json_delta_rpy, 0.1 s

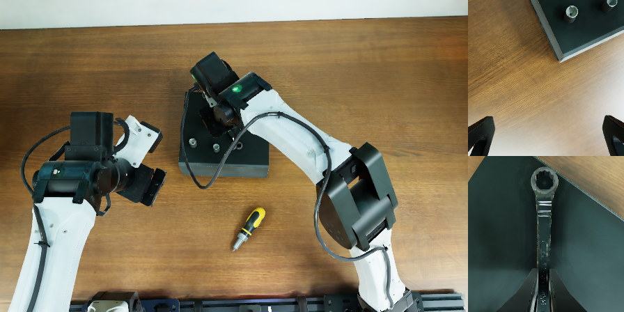R 417 52 105, 32 16 -93, 48 -88 2, 10. L 269 208 179, 35 -20 -92, -48 -88 1, 90. Camera 28 29 896, 35 0 -94, -3 -100 -1

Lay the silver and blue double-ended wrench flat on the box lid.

{"right": {"grip": 0.00}}
